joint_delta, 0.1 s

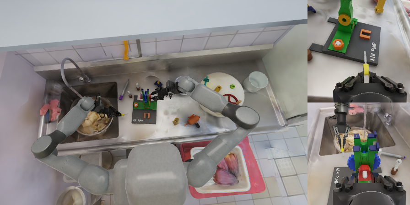R joints 44 35 -87 97 68 -20 -43, 497 -49 234, 9 71 -70, 99 -13 -1, 32. L joints -17 -28 73 -84 -44 7 62, 425 199 87, -12 -67 -74, -98 -3 18, 13. Camera 75 -44 1285, 34 -2 -94, -10 -100 -2

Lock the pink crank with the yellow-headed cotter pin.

R500500500500500500500469 L545531476485361517463487
